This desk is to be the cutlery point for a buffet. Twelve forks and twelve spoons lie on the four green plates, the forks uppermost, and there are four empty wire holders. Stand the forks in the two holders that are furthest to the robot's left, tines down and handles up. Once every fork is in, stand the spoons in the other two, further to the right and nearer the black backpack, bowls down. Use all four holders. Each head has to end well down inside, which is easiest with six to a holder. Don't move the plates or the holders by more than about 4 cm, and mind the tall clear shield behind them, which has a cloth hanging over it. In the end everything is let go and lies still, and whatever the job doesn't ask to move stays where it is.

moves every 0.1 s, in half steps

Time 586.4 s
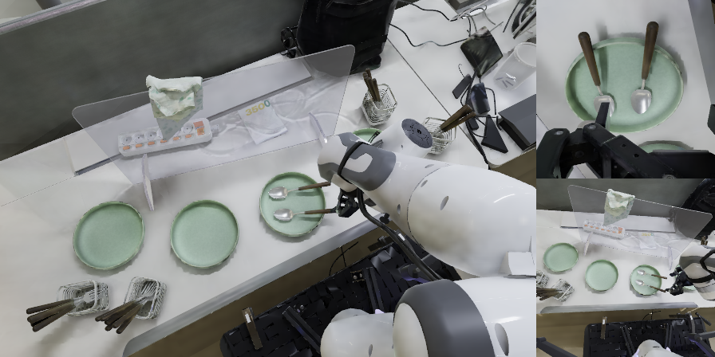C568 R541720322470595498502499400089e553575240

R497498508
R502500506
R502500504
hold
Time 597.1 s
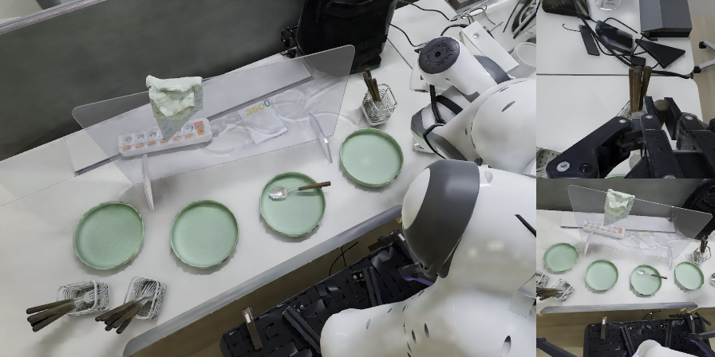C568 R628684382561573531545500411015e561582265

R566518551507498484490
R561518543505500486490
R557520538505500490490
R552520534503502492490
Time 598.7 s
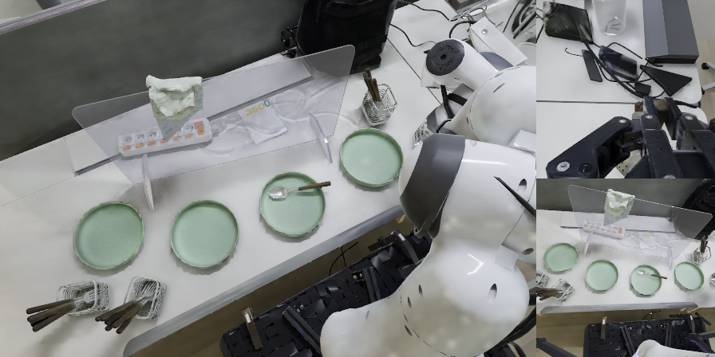C568 R640687390565568534546500411015e563587275

R517512509
R508506507
R502500504
R498496500
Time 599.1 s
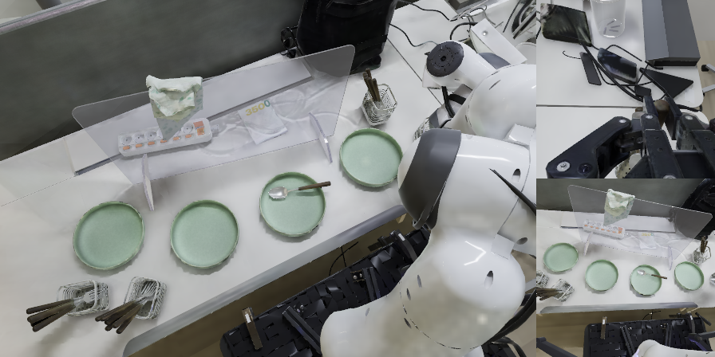C568 R642689391566567534545500411015e564589277

R496494498
R496496496
R496496496
R496496494
R496496494
R496496494
R496496494
R496498494
R496498494
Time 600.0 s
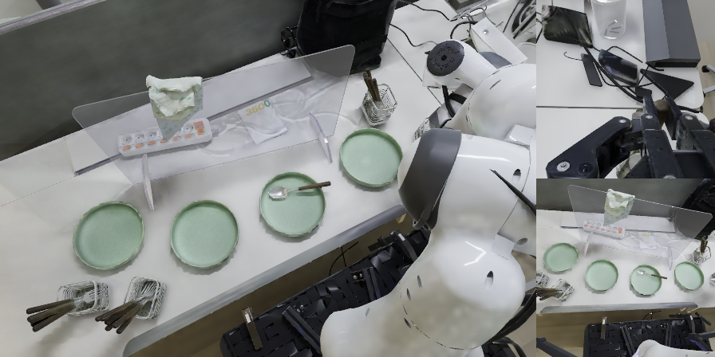C568 R642688392566567534545500411015e564589277

R496500494
R496502494
R496502494
R496502496
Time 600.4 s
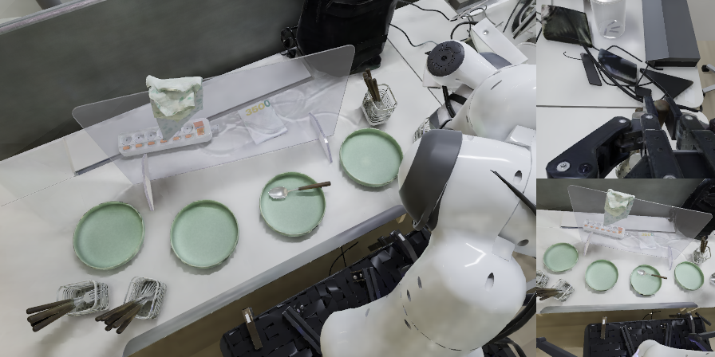C568 R642688391566567534545500411015e564588277

hold
hold
hold
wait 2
R500514496
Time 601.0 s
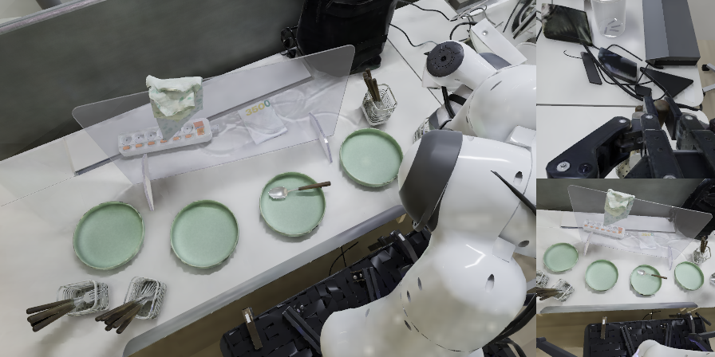C568 R641688391566567534546500411015e564588277

R498530494
R497546492
R494558496
R494568500
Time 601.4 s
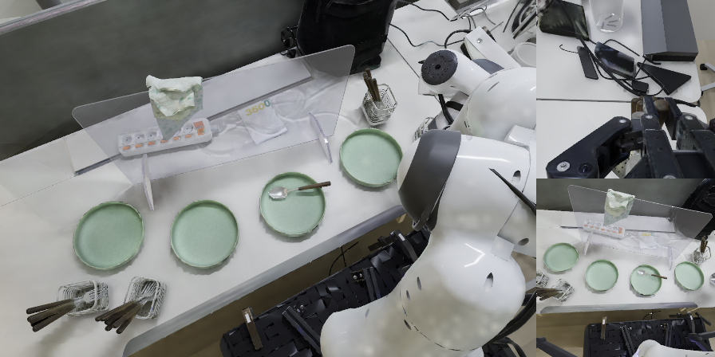C568 R640693388566567533546499411015e564588277

R496568506
R499556508
R501548510
R501542512
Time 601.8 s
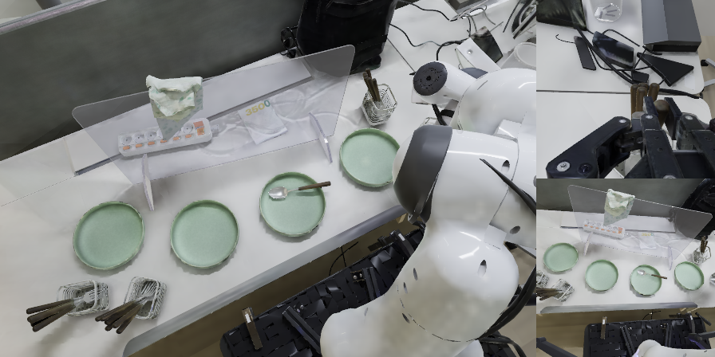C568 R639700387566567533546499411015e563590280

R503538512
R503534512
R503530514
R505530514
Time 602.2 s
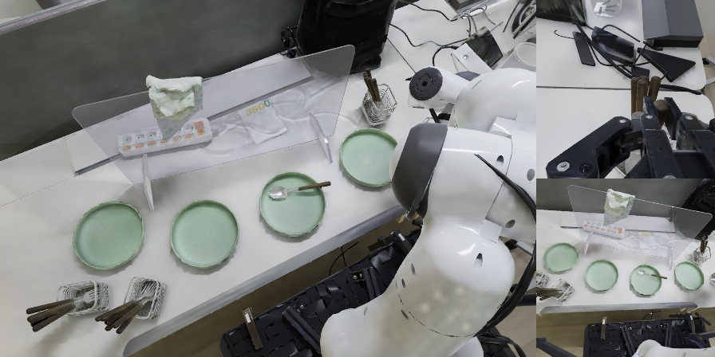C568 R638703387566567533546499411015e563591282

R505530514
R505530514
R505526514
R507522517
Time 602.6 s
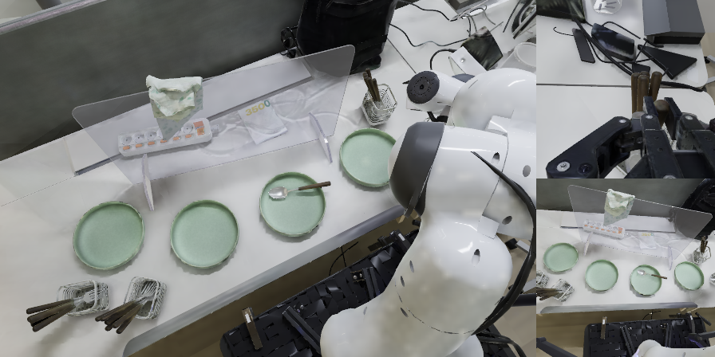C568 R637705386566567533546499411015e563592283

R509516517
R509514517
R509512517
R509512517
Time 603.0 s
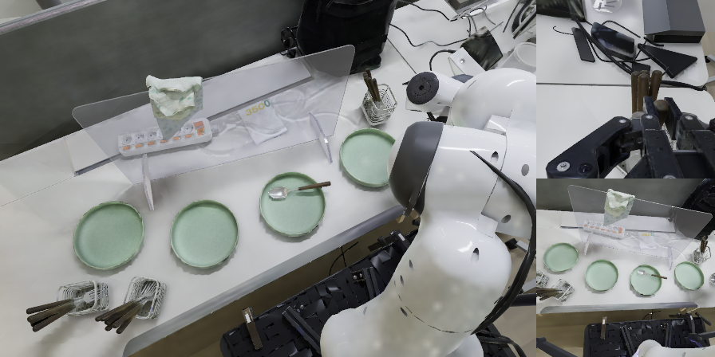C568 R637706386566567533545499411015e563593283

R509512517
R507508515
R505504512
R502500506
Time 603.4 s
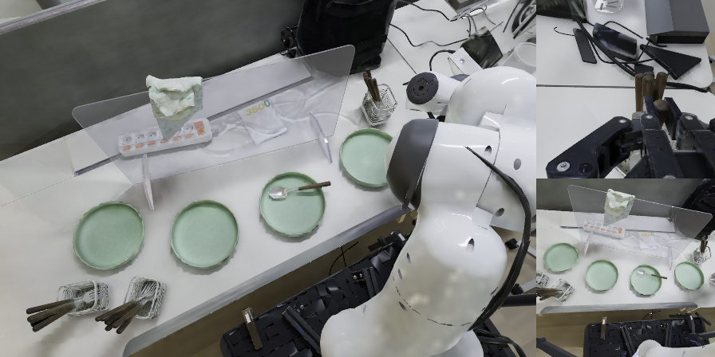C568 R638708388566567534545500411015e563594285

hold
R498496498
R498496496
R498498496
R498498496
R498498496
R498498496
R498498496
R498498496
R498498496
R498498496
R498498496
R498498496
R498498496
R498498496
R498498496
R498500496
hold
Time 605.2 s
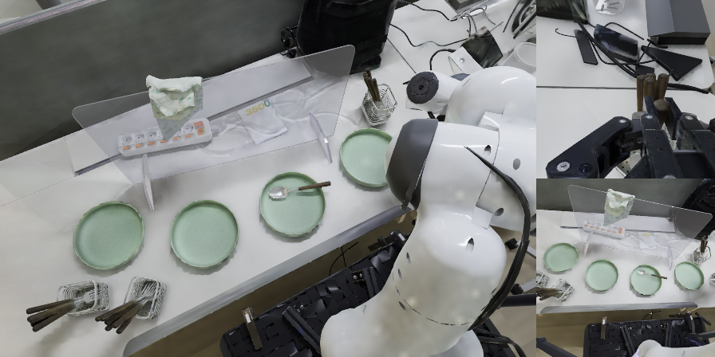C568 R638707389566567534545500411015e563594285

hold
hold
hold
hold
R500500500500498500515
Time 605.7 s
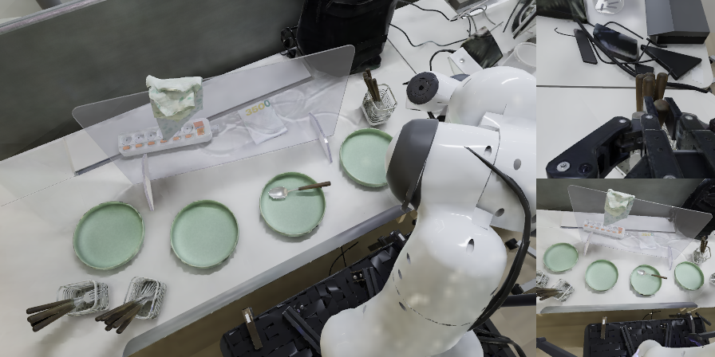C568 R638707388566567534546500411015e563594285

R500500500500498500515
R500500500500500500515
R502500500500500500506
hold
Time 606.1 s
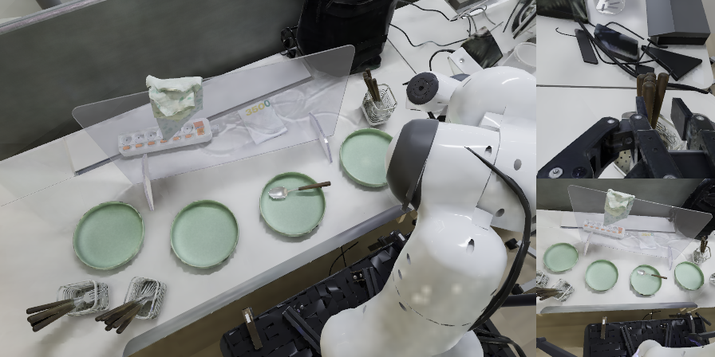C568 R638707389566567534546500411030e563594285

hold
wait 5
R494488498
R488476495
R477454488
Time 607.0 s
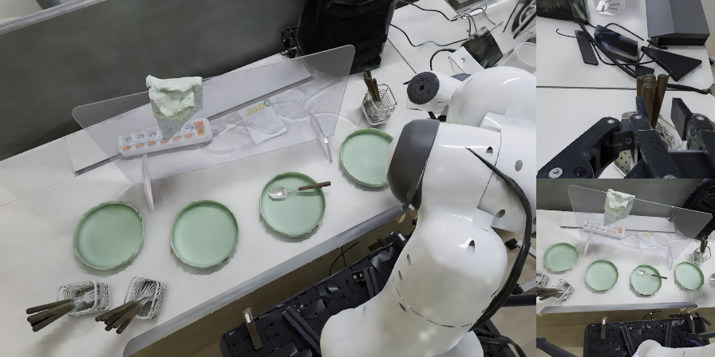C568 R638706388566567535546500411030e563593284

R465436483498502502500
R444436472493504508500
R429442463489506513500
R413472453485506519506
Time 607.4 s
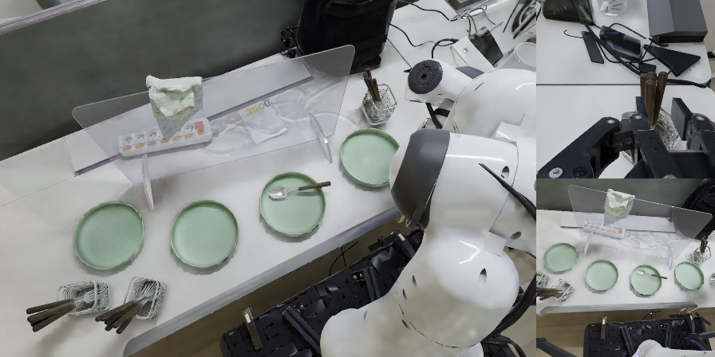C568 R631698387563570534544503410031e562588277

R408498447482506523506
R406520443480508525510
R408532443480508525506
R410536445480508527510
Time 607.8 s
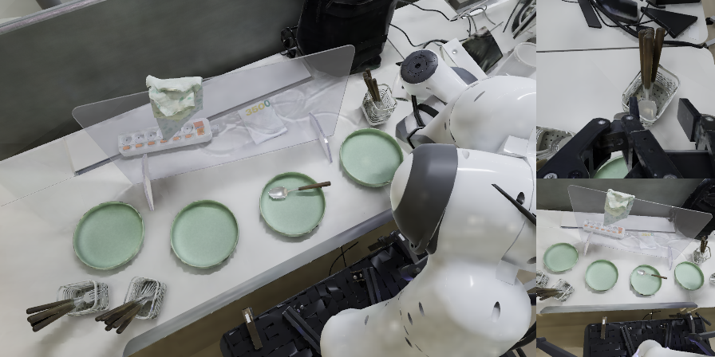C568 R618700381555579527540503408043e560585271

R410534447480508527506
R412530449482508527510
R410524449482508527506
R410522449482506529511
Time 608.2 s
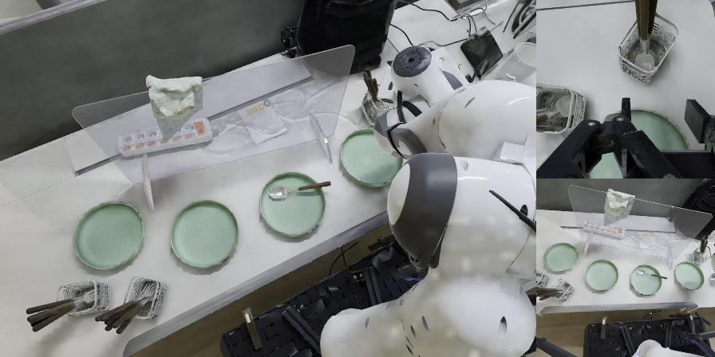C568 R605705375544588519535503406055e558583268

R408520447482506529506
R408518447484506531511
R408518447484506531506
R408518447486506531512
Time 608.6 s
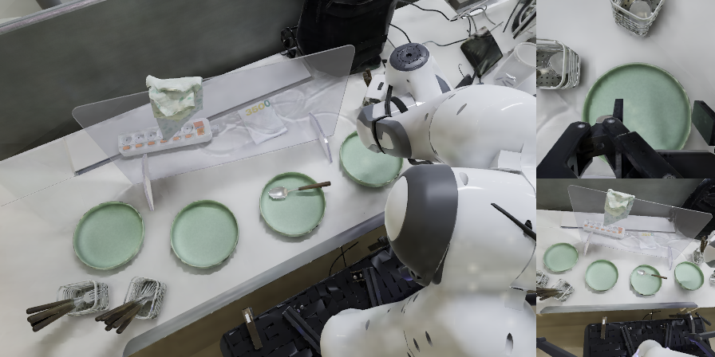C568 R592708370531594512530502405067e557582266

R408518449486506531506
R406518449486506531512
R406518449486506531506
R403516451488504531512
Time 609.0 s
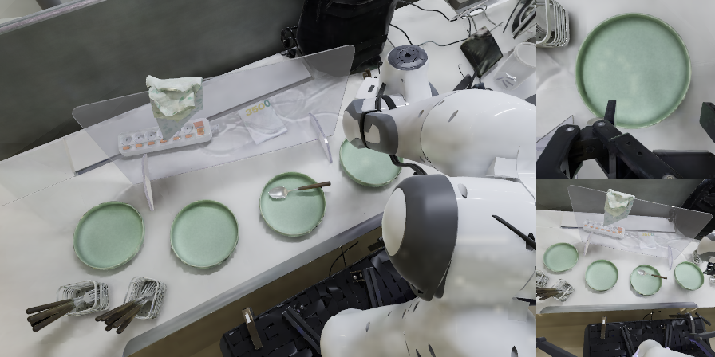C568 R579712364517598506525502403079e555581263

R403516451487504533507
R403516451489504533510
R401516450489504533500
R401516450489504533500
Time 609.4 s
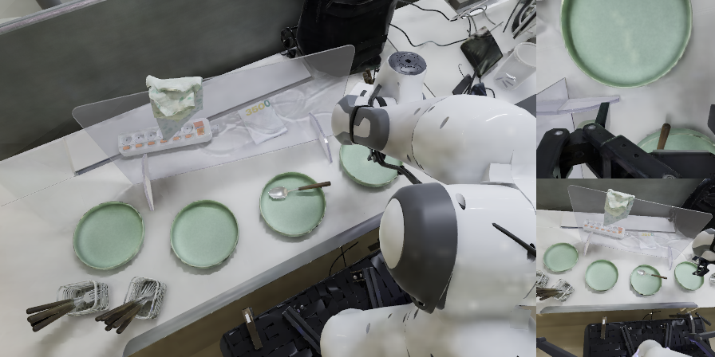C568 R566715358502600502520501402089e554580262

R399516450489504533500
R397516452491504533500
R399514454492504531500
R422508464494500524500
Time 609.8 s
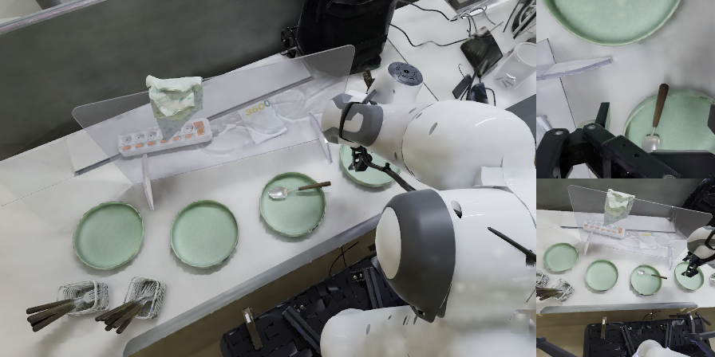C568 R553718352488599499515500401089e553580261

R430506467494500522500
R436502471496500522500
R436502471496500522500
R444500476497498518500
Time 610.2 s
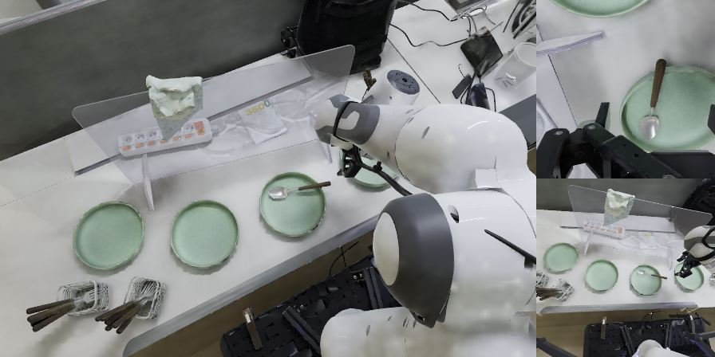C568 R546720349480598498512500401089e552580260

R450500478497498516500
R453498480497496516500
R457498483499496514500
R459498485499496514500
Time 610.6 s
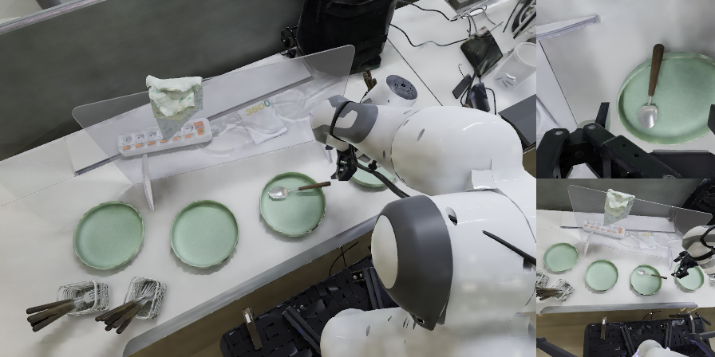C568 R542721347476597497511500401089e552580260

R463496487499496512500
R463496487499496512500
R463496487499496512500
R465496487499496510500
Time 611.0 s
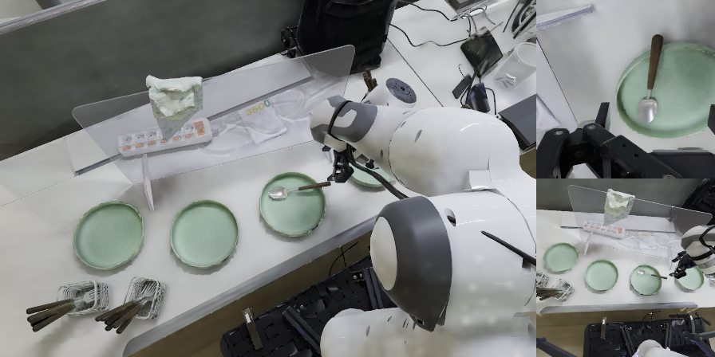C568 R539721345473596497510500401089e552580260

R471494490499496510500
R475494492499496508500
R476492494499496508500
R478492494500494506500
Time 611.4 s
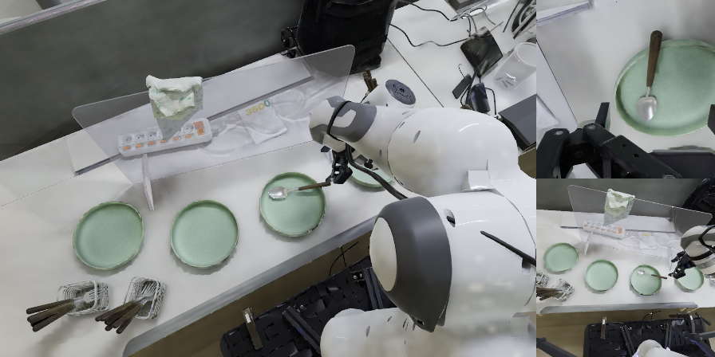C568 R538721345472596497510499400089e551580260

R478492494500494506500
R482494497500496506500
R488496497
R494498500
